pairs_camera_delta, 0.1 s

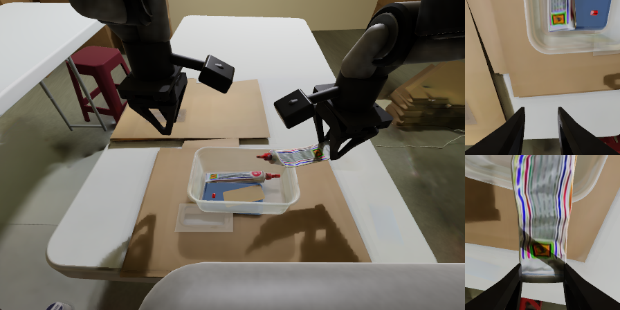R 167 -14 391, -1 69 72, -23 -70 67, 36. L -107 -53 381, 0 69 72, -9 72 -69, 30. Base. Camera 365, 1 -69 -73

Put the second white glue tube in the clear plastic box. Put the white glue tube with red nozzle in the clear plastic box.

R: position x=-13 y=+5 z=-5 rotation rx=+0.0 ry=+2.1 rz=+1.7 grip=-11 | L: position x=-14 y=-5 z=-1 rotation rx=+0.1 ry=+0.1 rz=+0.0 grip=-1 | base forward=+0 left=+0 turn_left=+0.1
